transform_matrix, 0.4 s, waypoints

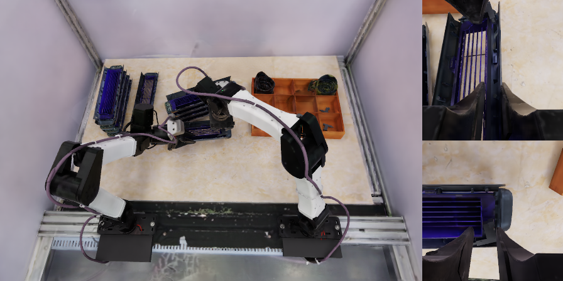R 321 -15 123, 40 4 -91, 10 -99 0, 27. L 285 88 104, 15 -94 -29, -98 -10 -16, 18. Camera -184 -40 956, 48 6 -88, 3 -100 -6
right matrix: 0.910 0.104 0.401 0.321 0.095 -0.995 0.043 -0.015 0.404 -0.001 -0.915 0.123; gripper: 0.027
left matrix: -0.119 -0.982 0.147 0.285 -0.313 -0.104 -0.944 0.088 0.942 -0.158 -0.295 0.104; gripper: 0.018

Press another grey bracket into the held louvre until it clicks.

right matrix: 0.909 0.097 0.406 0.321 0.098 -0.995 0.020 -0.019 0.406 0.022 -0.914 0.120; gripper: 0.026
left matrix: -0.118 -0.982 0.147 0.285 -0.313 -0.104 -0.944 0.088 0.942 -0.157 -0.295 0.104; gripper: 0.000
